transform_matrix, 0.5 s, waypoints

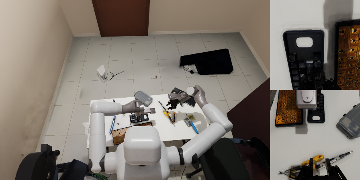R 437 -278 131, -6 61 -79, 100 8 -1, 28. L 382 -12 27, 0 0 -100, -100 -10 0, 13. Camera -116 24 1296, 54 -2 -84, -8 -100 -2
right matrix: -0.061 0.997 -0.056 0.437 0.787 0.083 0.612 -0.278 0.614 -0.006 -0.789 0.131; gripper: 0.028
left matrix: 0.097 -0.995 -0.002 0.382 -0.995 -0.097 0.000 -0.012 0.000 0.002 -1.000 0.027; gripper: 0.013

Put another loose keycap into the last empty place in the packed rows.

right matrix: -0.063 0.996 -0.055 0.437 0.787 0.083 0.611 -0.278 0.614 -0.005 -0.789 0.131
left matrix: 0.095 -0.995 -0.001 0.381 -0.995 -0.095 0.000 -0.012 0.000 0.001 -1.000 0.027; gripper: 0.008
